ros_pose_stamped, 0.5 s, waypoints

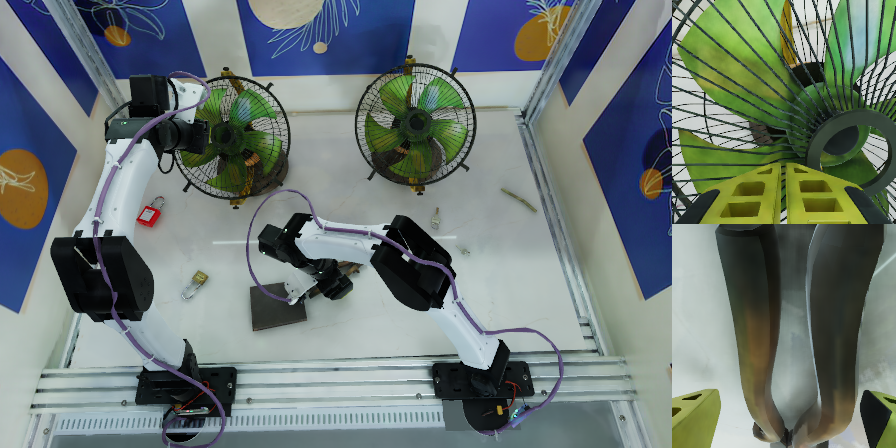R 241 -3 18, 17 -31 -93, 84 54 -3, 71. L 475 275 253, 67 -18 -72, -26 -96 0, 0. Camera -178 -13 962, 51 0 -86, -2 -100 -2
right_pose: {position: {x: 0.2407, y: -0.0027, z: 0.0181}, orientation: {x: 0.469, y: 0.864, z: -0.099, w: 0.154}}
right_gripper: {position: 0.0710}
left_pose: {position: {x: 0.4747, y: 0.2751, z: 0.2532}, orientation: {x: 0.918, y: -0.123, z: 0.373, w: 0.051}}
left_gripper: {position: 0.0000}

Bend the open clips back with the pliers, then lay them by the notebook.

right_pose: {position: {x: 0.2410, y: 0.0035, z: 0.0159}, orientation: {x: 0.475, y: 0.862, z: -0.083, w: 0.155}}
right_gripper: {position: 0.0724}
left_pose: {position: {x: 0.4759, y: 0.2760, z: 0.2432}, orientation: {x: 0.924, y: -0.121, z: 0.360, w: 0.048}}
